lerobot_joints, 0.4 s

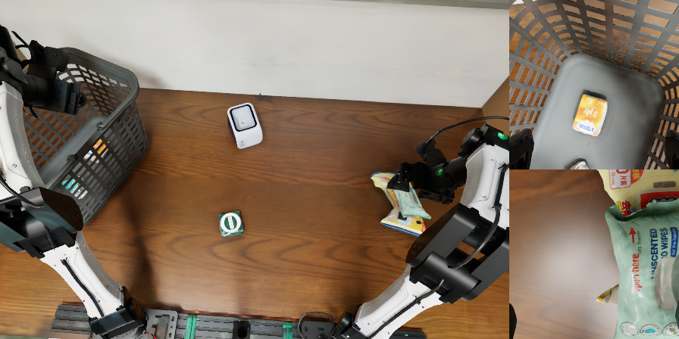R joints -33 115 102 -80 -19 -27, 345 -400 151, 14 30 -94, -8 -95 -31, 91. L joints 26 120 136 -74 12 29, 457 442 294, 55 7 -83, -5 -99 -11, 76. Camera 1 -30 847, 48 2 -88, 7 -100 1
{"right_j1.pos": -32.6, "right_j2.pos": 115.1, "right_j3.pos": 102.2, "right_j4.pos": -79.7, "right_j5.pos": -19.5, "right_j6.pos": -26.9, "right_grip.pos": 93, "left_j1.pos": 26.4, "left_j2.pos": 119.7, "left_j3.pos": 136.2, "left_j4.pos": -74.1, "left_j5.pos": 11.6, "left_j6.pos": 28.7, "left_grip.pos": 77}

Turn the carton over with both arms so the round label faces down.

{"right_j1.pos": -31.6, "right_j2.pos": 107.8, "right_j3.pos": 96.9, "right_j4.pos": -77.2, "right_j5.pos": -26.4, "right_j6.pos": -22.4, "right_grip.pos": 94, "left_j1.pos": 19.4, "left_j2.pos": 114.2, "left_j3.pos": 138.4, "left_j4.pos": -79.4, "left_j5.pos": 6.1, "left_j6.pos": 22.3, "left_grip.pos": 76}
